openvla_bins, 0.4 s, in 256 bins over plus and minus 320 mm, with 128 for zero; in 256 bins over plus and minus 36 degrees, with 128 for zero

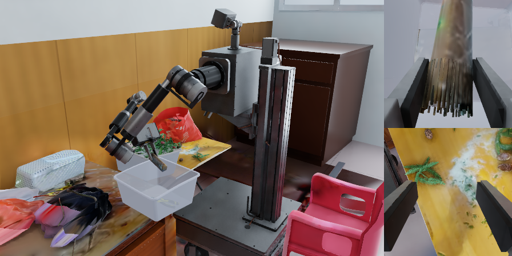R 100 -84 2194, -49 87 3, -48 -30 83, 41. L -187 140 1647, 39 91 -12, -64 18 -75, 29. Camera 896, 0 -94 -34

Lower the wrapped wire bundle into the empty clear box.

128 128 128 128 128 128 128 128 171 115 123 159 150 0
